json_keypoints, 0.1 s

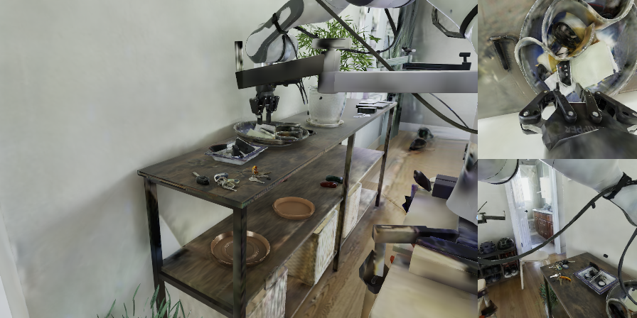R 695 -299 63, 0 0 -100, 24 97 0, 44. Camera 68 758 322, 55 -77 -32, -82 -58 0
{"arm": {"points": [695.0, -299.3, 183.0, 687.5, -330.0, 62.8, 702.8, -267.6, 63.1]}}

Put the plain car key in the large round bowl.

{"arm": {"points": [681.3, -252.0, 207.8, 675.1, -273.0, 87.8, 686.5, -230.9, 87.7]}}
